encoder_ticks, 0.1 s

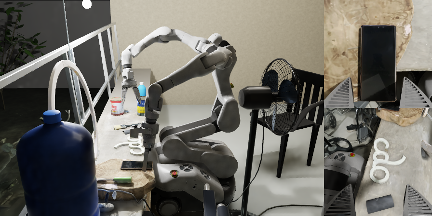R joints 45 -28 -138 -76 70 -5 57, 556 -40 230, -7 49 -87, 99 13 0, 107. L joints -44 64 146 -72 -97 54 -14, 498 516 86, 13 -2 -99, -13 -99 0, 103. Camera 558 1842 877, -11 -93 -34, -99 11 0
2565,1727,476,1183,2839,1993,2697,107,1542,2776,3706,1224,947,2659,1891,103

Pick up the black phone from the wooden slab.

2565,1727,476,1183,2839,1993,2697,108,1552,2772,3704,1230,945,2650,1887,104
